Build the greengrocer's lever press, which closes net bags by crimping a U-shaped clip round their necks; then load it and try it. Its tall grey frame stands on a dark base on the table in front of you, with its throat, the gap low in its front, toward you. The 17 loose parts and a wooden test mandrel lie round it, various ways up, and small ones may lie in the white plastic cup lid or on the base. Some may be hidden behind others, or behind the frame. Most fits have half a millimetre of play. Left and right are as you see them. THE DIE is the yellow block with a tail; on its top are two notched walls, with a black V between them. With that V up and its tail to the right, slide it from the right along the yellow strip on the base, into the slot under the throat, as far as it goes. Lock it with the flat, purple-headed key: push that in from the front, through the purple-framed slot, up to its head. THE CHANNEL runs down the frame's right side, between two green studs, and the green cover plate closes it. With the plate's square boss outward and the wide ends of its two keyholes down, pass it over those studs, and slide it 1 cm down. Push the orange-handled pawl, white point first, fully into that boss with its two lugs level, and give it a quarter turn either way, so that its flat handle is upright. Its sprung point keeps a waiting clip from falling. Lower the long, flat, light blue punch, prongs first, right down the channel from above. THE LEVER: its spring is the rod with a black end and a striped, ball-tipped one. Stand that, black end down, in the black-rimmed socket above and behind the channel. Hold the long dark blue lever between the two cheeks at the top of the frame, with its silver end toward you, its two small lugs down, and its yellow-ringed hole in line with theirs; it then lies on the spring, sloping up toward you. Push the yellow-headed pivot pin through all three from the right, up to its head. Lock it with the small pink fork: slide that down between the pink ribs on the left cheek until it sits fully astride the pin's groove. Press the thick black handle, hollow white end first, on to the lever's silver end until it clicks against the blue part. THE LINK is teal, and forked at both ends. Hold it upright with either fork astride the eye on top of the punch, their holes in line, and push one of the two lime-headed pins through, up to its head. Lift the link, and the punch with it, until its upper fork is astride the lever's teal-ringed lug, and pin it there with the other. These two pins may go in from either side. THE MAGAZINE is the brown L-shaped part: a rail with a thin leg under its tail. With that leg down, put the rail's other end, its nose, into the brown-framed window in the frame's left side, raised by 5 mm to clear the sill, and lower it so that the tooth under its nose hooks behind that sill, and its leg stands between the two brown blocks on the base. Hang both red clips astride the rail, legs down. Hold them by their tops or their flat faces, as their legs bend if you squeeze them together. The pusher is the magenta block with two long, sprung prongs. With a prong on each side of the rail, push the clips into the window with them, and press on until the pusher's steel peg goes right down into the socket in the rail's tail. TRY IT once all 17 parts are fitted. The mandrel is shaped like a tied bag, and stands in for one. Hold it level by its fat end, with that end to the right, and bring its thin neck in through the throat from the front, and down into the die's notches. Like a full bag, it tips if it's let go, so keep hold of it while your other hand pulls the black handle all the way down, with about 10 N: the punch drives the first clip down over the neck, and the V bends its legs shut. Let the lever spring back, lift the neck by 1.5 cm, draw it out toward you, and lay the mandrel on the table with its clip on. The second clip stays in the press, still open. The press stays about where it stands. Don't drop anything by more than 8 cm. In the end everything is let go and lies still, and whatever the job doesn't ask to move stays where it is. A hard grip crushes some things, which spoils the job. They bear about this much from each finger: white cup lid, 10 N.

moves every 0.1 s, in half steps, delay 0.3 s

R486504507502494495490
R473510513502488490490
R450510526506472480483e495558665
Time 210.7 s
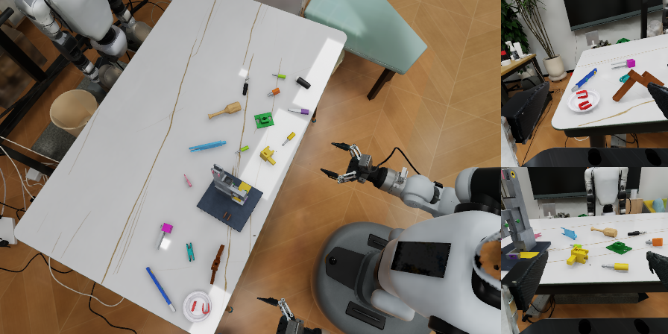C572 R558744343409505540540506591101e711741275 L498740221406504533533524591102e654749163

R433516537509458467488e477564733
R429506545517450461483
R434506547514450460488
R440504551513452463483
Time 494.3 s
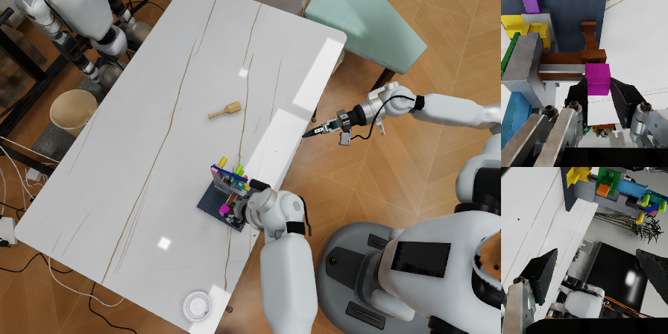C572 R540736352407524474486408464085e702719357 L481742294452586518451491413027e521658193

L499508498
L499510498504500498490
L499508498505500497490
L501510497
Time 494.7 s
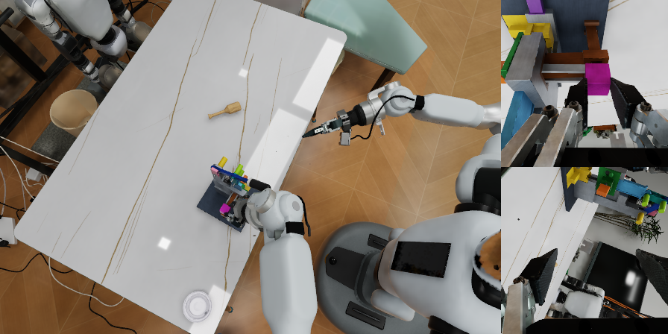C572 R540736352407524474486408464085e702719357 L481743294454586519451493413027e521659193

L501510497503500496490
L501512497
L499512498504500498490
L501510497505500497490
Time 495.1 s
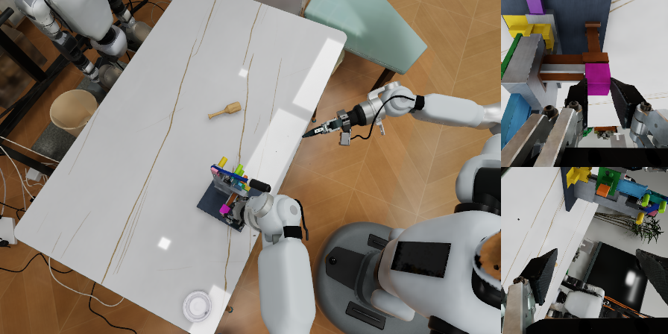C572 R540736352407524474486408464085e702719357 L481744294455587522451496413027e520660190

L502508499
L502506499
L500500500
hold
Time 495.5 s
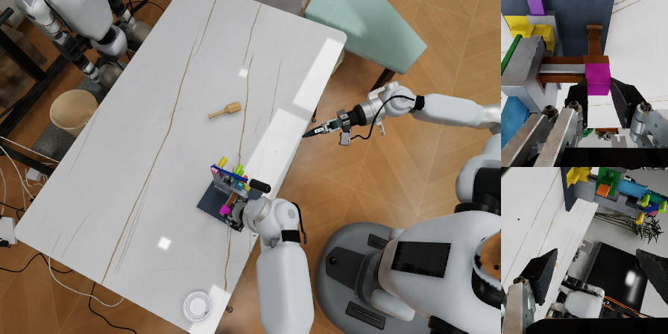C572 R540736352407524474486408464085e702719357 L481745294456586524451499413027e520661189

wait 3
L500500500500500500514
L500500500500500500509
L500500500500500500506
hold
hold
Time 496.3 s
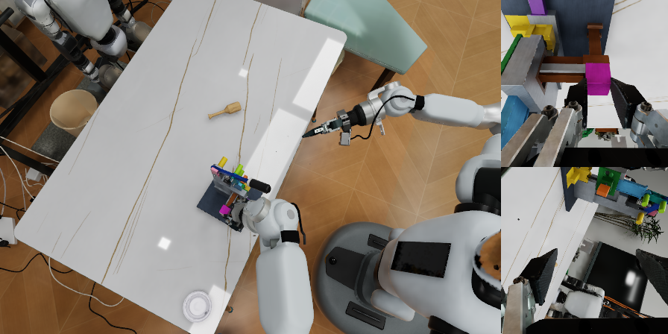C572 R540736352407524474486408464085e702719358 L481745294456586525451500413035e520661189

hold
R486506513495502498494 L506488495
R474514528488504494494 L514474491
R446530564473512484490 L521456479507512510500
R429542592456520477493e419398594 L521450465512522516500
R431546606449524471490e406362594 L512484450518534523510
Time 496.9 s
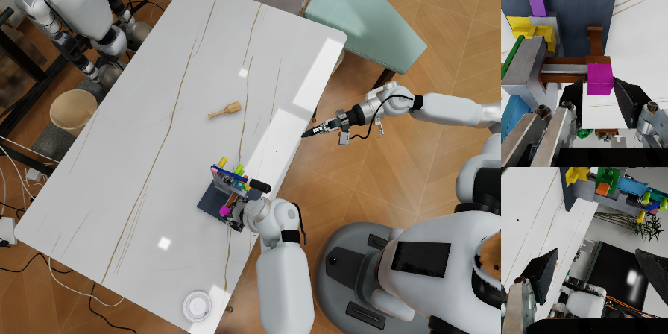C572 R537737354407524473485406468081e698714362 L483743294456587524451499413035e521661184

R443546607447526468493 L499514447520542528510
R449542607444526467490 L500536431518540524517
R454542611442528463493 L504530438518538523512e569580362
R451548601437530461489 L509518431518536523518
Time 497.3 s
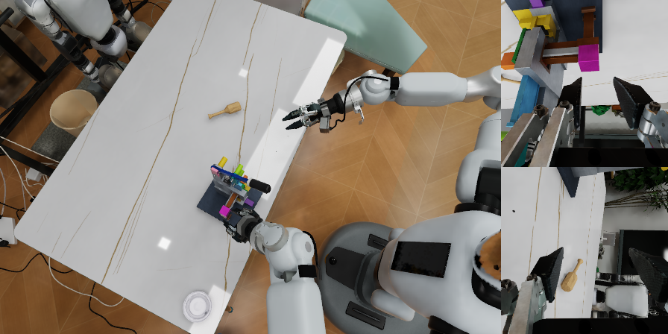C572 R522743373408532476464408516068e676688378 L481737284449571549430499428045e530668161

R448540596436528464492 L516512423517536521512
R443534585435528467495e392504505 L525502419516530519517
R438534583434530465500e396528506 L533496417515526517512
R429538570438528468500 L541492420511522514518
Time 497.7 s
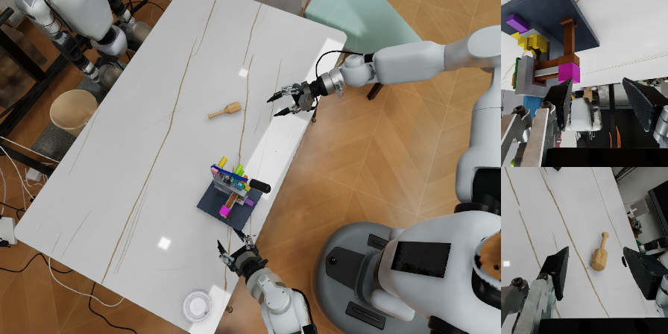C572 R513751389413542476452434558058e652668383 L482739272454556568415494448063e545680137

R420538556441526470500 L543492419511518513512
R424544530453522476500 L540490432509514509507
R426540516466518481500 L533494440505510506500
R448532503484508490500 L526492461504506505500
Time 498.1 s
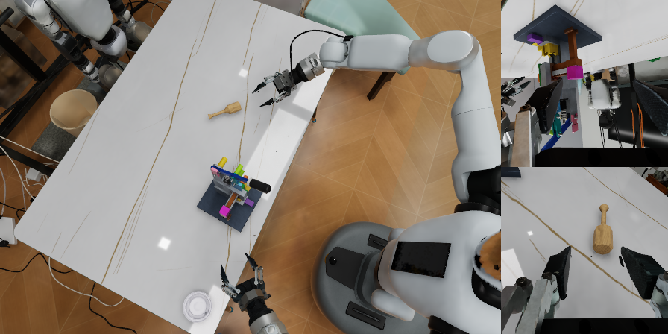C572 R497760401419550469458488590057e628674382 L491737254461543581408487463084e571690120

R464518499 L516494473504504503500
R486508502 L510496489e516492497
R492502497 L499500494e504488498
R496498500 L499502498
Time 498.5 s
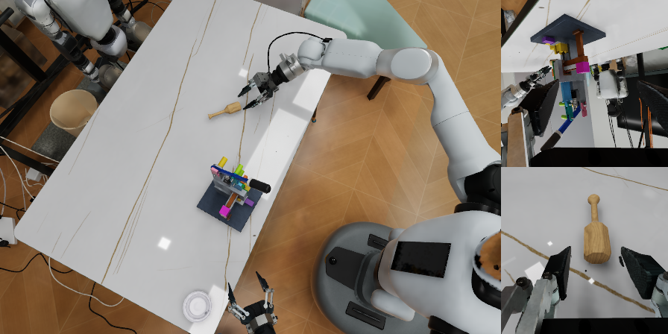C572 R488766402421552468463501593057e616681380 L495735247464540584407486467085e583694116

R496498497
R496498495
R497498495
R498498496
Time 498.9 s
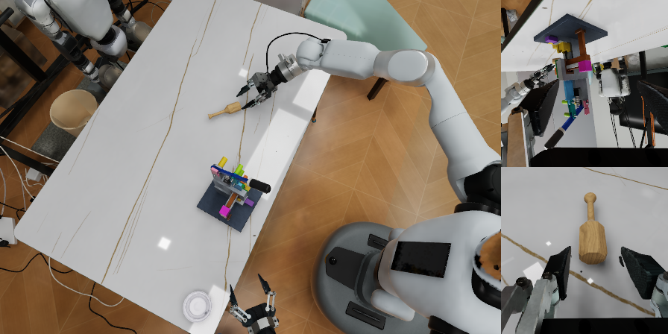C572 R488767402421552468463501593057e615682380 L495735246464540585407485467085e584693116

hold
hold
hold
hold
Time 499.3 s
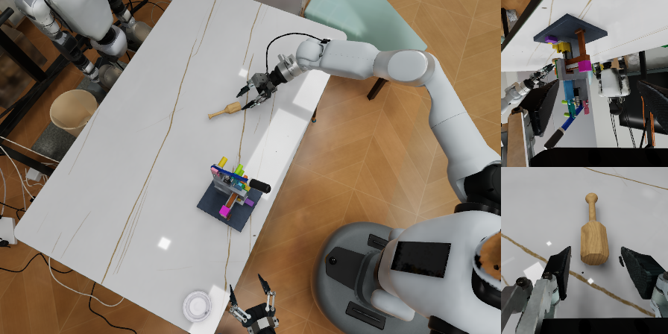C572 R487766401421552468463501593057e613683379 L495735246464540585407485467085e584693116

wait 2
R485506492497500499500
R471512485496500500500
R465520482
R468522489
R475518494
R482512495
R494508501500500500460
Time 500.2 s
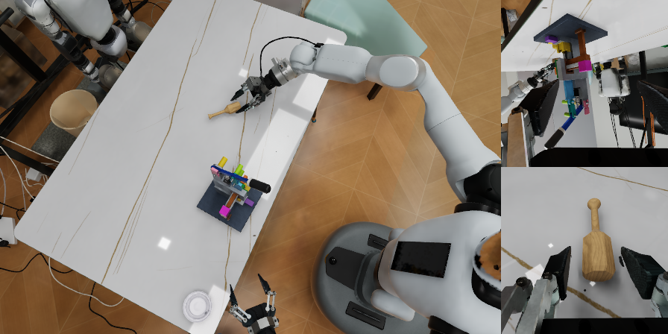C572 R481769398421551467463502593057e609685377 L495735246464540585407485467085e584693116

R499504503498500501460
R501502502498502501460
R501502502500502500468
R504502498500500500468
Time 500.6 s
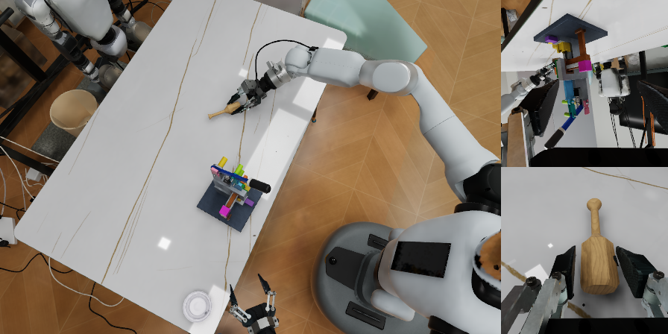C572 R478771397421551467463502593034e606688376 L495735246464540585407485467085e584693116

R504502505500500500468
R504502505
R502502504
hold
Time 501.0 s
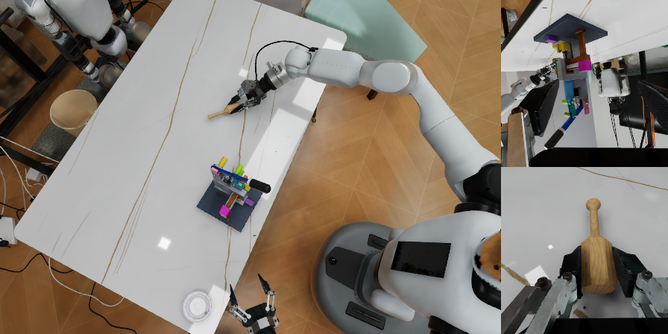C572 R478771397420550467463502593034e606688376 L495735246464540585407485467085e584693116

hold
R500482500
R500464500
R522430485508492507490
R544410468515484513490
